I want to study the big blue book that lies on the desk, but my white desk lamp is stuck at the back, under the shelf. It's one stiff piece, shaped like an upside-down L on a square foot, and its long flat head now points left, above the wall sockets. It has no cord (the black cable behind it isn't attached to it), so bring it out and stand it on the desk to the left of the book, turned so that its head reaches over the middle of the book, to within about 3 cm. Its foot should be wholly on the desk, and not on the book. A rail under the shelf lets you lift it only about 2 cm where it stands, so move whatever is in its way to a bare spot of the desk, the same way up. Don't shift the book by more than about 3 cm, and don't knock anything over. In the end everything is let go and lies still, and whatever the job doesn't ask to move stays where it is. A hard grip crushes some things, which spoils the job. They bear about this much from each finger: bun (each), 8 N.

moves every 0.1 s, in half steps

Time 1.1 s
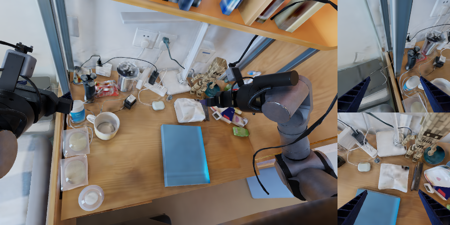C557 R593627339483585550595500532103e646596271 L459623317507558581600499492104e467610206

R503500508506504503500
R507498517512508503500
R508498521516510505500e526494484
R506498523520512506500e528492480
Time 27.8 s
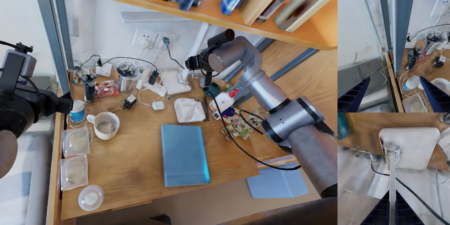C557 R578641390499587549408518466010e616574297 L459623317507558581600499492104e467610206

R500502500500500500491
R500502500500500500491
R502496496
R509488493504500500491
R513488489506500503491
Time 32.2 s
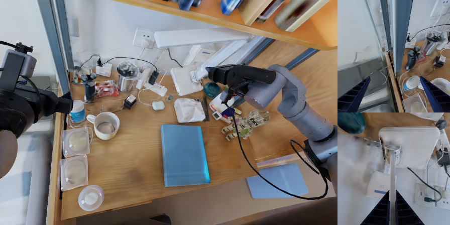C557 R589622374484571568408515463010e654574281 L459623317507558581600499492104e467610206

R478502482500486500491
R478502482500486498491
R478504482498486498491
R476506482498484500491
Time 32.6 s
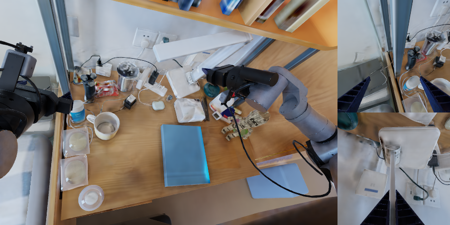C557 R583622370477571566413515453010e655573281 L459623317507558581600499492104e467610206

R475504484500484500491
R475504484498484500491
R478506480498482500491
R478502482500482500491
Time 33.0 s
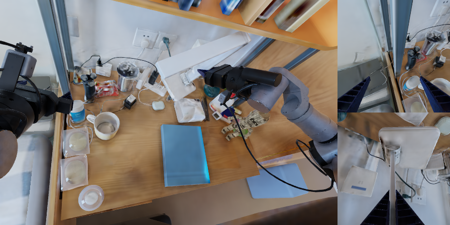C557 R579622367469571563419515444010e656572280 L459623317507558581600499492104e467610206

R480502482500482500491
R478506478498482500491
R480502480500482500491
R480502478500480500491
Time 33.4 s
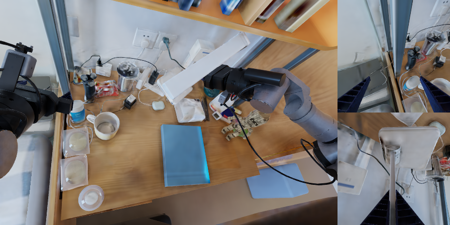C557 R574622364461571559427515433010e657570280 L459623317507558581600499492104e467610206

R480502476498478500491
R480502478498478500491
R484502480500478500491
R486504479500478500491
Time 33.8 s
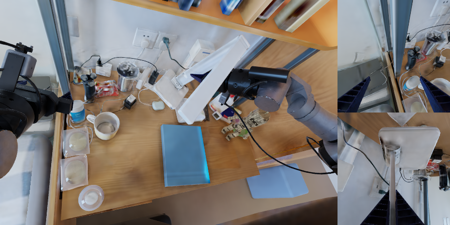C557 R569621358450571550441515420010e659567280 L459623317507558581600499492104e467610206

R488506477498476500491
R486504475498474500491
R488504477500474500491
R488506477500474500491
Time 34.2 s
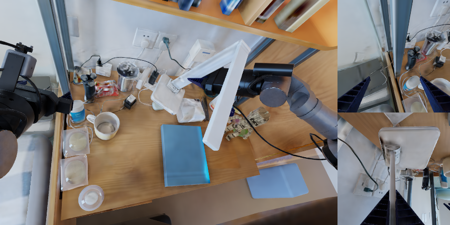C557 R566622353441571539459516410010e659565280 L459623317507558581600499492104e467610206

R490510477498472500491
R490510477498472500491
R488510477498472502491
R486512475498470502491
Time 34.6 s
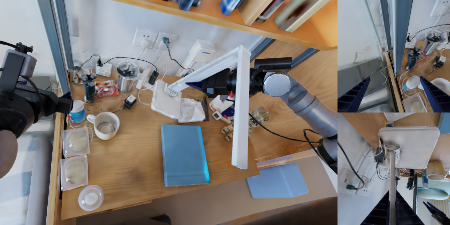C557 R564623348434571526481518403010e657567281 L459623317507558581600499492104e467610206

R488516475496472500491
R490512479496474500491
R491506485498484502491
R491502485498486502491
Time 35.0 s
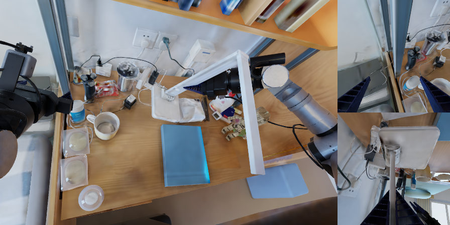C557 R562625345432572515498518402010e653570283 L459623317507558581600499492104e467610206

R490504479498480502491
R490504479498480502491
R490498481498484502491
R492498481498486502491
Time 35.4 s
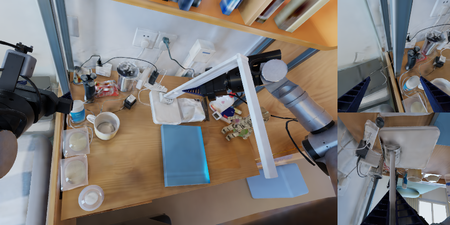C557 R561626341431572506511518402010e650572285 L459623317507558581600499492104e467610206

R492498481498486504491
R493498483498488502491
R493498487498492502491
R493496487498494502491
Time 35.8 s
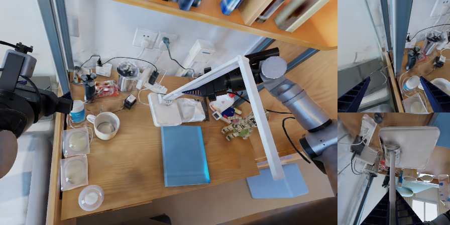C557 R561626340430572502517519403010e649572286 L459623317507558581600499492104e467610206

R493496483498492502491
R493496483500492502491
R493496485498492504491
R495496484498490504491
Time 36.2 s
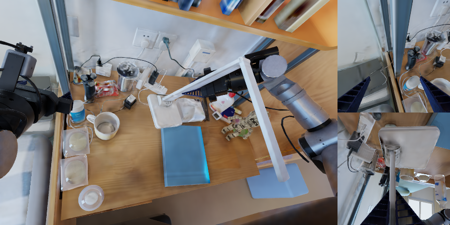C557 R560625338430572498523520405010e648572286 L459623317507558581600499492104e467610206

R495496484498492502491
R495496488
R493494485498494502491
R493496483498492502491
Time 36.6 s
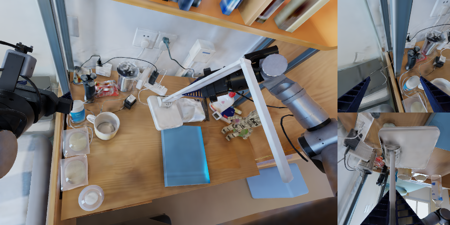C557 R560625336431572496526521406010e648572287 L459623317507558581600499492104e467610206

R493494483498490502491
R493494485498492504491
R495496488498494504491
R495498488
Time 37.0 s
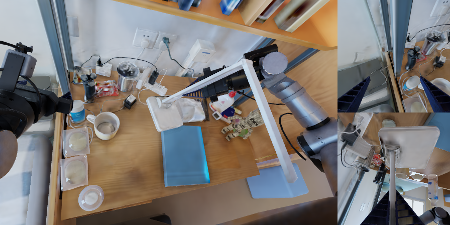C557 R560624335430571494530522407010e647572287 L459623317507558581600499492104e467610206

R497500490
R497500492
R497500492
R495500491
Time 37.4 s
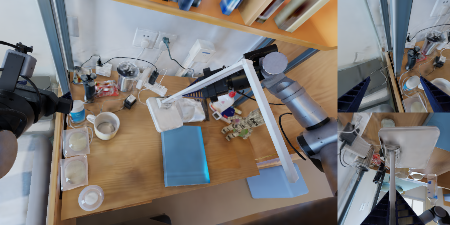C557 R559624335430571493531521407010e647572287 L459623317507558581600499492104e467610206

R497500494
R498500496
hold
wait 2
R493502493500496500491e494500503
